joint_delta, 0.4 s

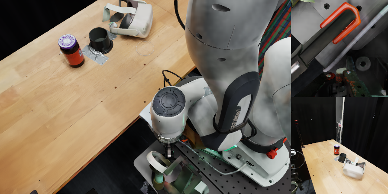R joints 49 9 -9 -175 -34 180 24, 150 189 5, -6 -7 -100, -77 64 0, 31. Camera 44 380 770, 35 -29 -89, -65 -76 0

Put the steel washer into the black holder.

R556538455513498526515499
